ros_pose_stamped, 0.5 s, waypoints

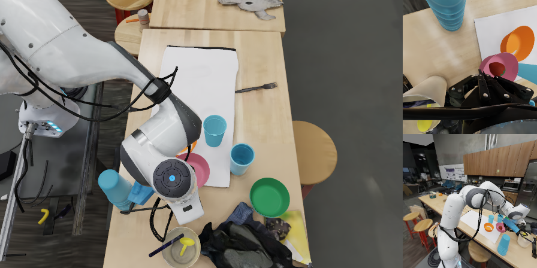R 455 -354 84, 0 23 -97, 45 87 20, 3. Camera 493 -591 902, 3 45 -89, 100 -7 0
pose: {position: {x: 0.4553, y: -0.3537, z: 0.0836}, orientation: {x: -0.227, y: -0.967, z: -0.111, w: 0.025}}
gripper: {position: 0.0027}

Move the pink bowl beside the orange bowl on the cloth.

pose: {position: {x: 0.4667, y: -0.3424, z: 0.0515}, orientation: {x: -0.229, y: -0.966, z: -0.118, w: 0.011}}
gripper: {position: 0.0004}
